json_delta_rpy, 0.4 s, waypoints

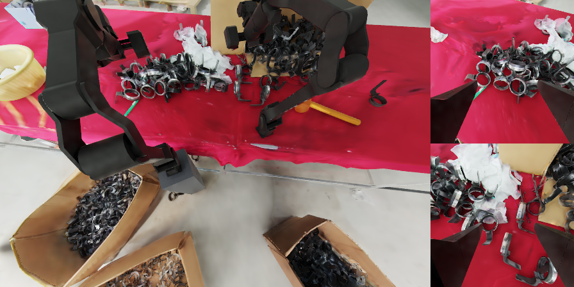R 314 -223 225, 57 0 -82, -6 -100 -4, 76. L 354 229 270, 75 -1 -66, -1 -100 0, 86. Camera -187 109 546, 37 -16 -92, -39 -92 0

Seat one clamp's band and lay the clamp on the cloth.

{"right": {"position": {"x": -24.1, "y": 4.1, "z": -81.1}, "rotation": {"roll": 0.5, "pitch": 31.6, "yaw": -13.7}, "grip": 0.61}, "left": {"position": {"x": -0.1, "y": 0.0, "z": 0.3}}}
